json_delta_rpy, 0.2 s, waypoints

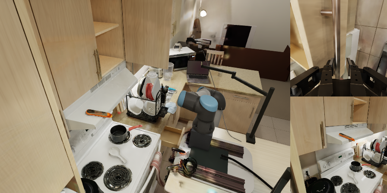R 148 -418 -124, 56 27 -78, -81 0 -58, 25. Camera 6 1056 1392, 32 -77 -55, -93 -38 0

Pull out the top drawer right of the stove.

{"arm": {"position": {"x": -8.7, "y": -1.9, "z": 2.5}, "rotation": {"roll": -0.1, "pitch": 0.0, "yaw": 0.2}}}
